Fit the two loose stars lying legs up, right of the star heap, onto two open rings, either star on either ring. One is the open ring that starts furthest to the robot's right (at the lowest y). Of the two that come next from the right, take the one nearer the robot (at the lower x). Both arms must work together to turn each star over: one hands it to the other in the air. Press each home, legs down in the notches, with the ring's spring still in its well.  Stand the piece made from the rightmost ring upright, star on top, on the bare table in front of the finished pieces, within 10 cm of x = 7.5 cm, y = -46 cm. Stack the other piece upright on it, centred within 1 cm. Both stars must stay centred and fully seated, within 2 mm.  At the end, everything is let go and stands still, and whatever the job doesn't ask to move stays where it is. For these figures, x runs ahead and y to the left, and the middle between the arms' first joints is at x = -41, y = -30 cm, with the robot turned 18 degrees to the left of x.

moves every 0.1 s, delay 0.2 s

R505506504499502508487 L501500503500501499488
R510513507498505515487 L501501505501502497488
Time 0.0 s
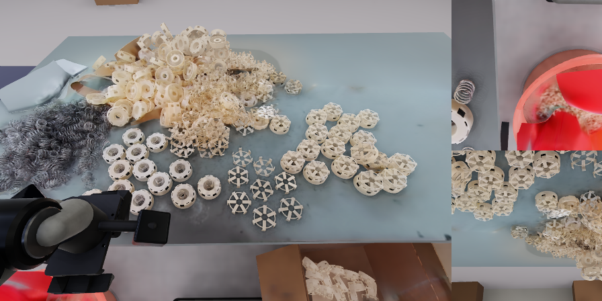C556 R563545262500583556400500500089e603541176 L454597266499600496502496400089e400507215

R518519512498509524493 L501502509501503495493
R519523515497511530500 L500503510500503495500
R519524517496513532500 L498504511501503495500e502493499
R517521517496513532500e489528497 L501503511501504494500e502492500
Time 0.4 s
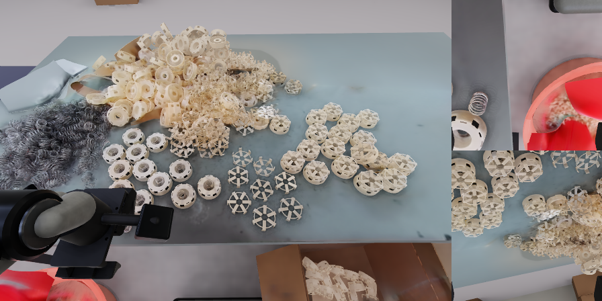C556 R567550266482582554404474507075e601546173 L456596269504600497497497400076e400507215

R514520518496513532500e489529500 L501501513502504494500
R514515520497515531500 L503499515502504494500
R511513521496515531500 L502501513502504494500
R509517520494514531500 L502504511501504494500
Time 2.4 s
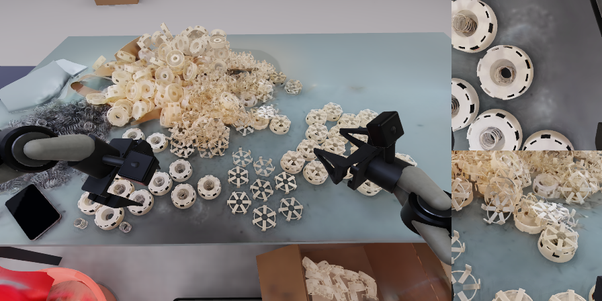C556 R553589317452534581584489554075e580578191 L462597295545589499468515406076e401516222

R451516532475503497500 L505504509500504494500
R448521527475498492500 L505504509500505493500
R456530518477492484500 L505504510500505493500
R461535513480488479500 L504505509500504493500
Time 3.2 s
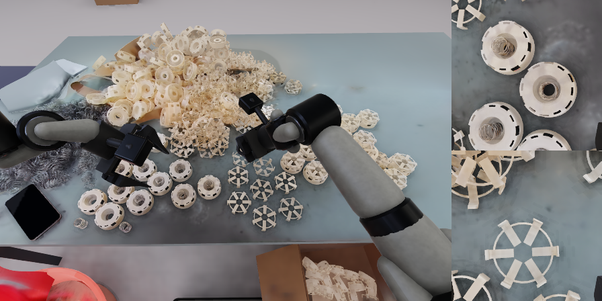C556 R516616332468587538581505558075e563563239 L465597304559581495460524412076e405526228

R499508502 L502503499
R500502501 L500502499
R499498502 L500502498
R499498502 L499502498
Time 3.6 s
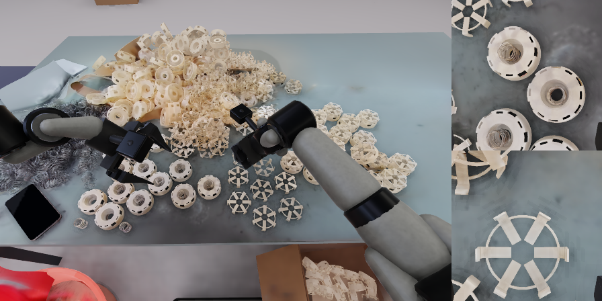C556 R516623332473590533579501561075e559560243 L466598306561579494458525413076e406529230

R499498502 L499502498
R500498502 L499502498
L499502499
L499502499
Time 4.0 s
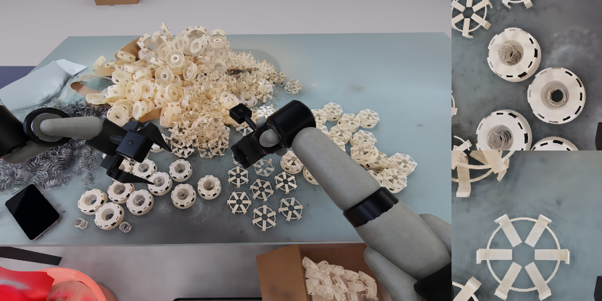C556 R515623332473590534579501561075e559560243 L466598306561579493458525413076e406529230

hold
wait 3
R497508502
R495515503
R494518502
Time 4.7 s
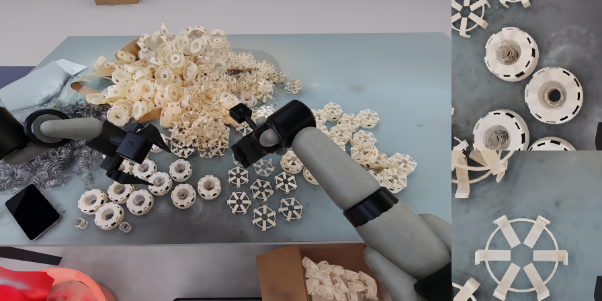C556 R515623333473590534579500562075e559560243 L466598306561579493458524412076e406529230

R495512501
R497510500
R498509500
R499508499
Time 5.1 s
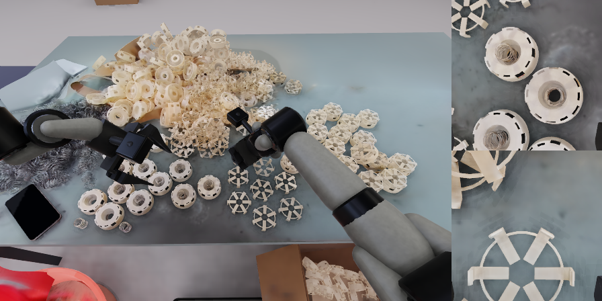C556 R514628334473590534579500562075e556560244 L466598305561579493458524412076e406529230

R500507499
R500507499
R500508498
R500509498
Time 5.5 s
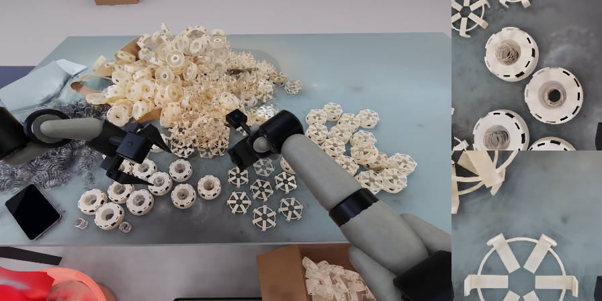C556 R513630335473590535578499562075e555560244 L466598305561579493458524412076e406529230

R500509498
R500507497
R500504498
R500503498
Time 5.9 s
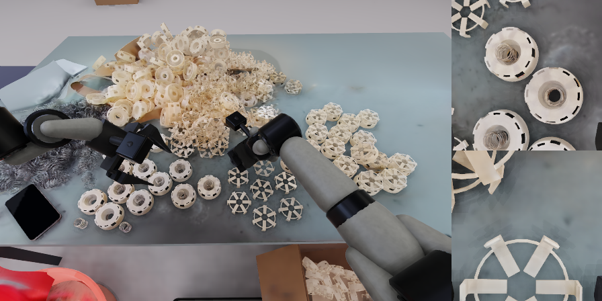C556 R513632335473590535578499562075e554560244 L466598305561579493458524412076e406529230

R500502499
R501502499
R501503498
R501502499
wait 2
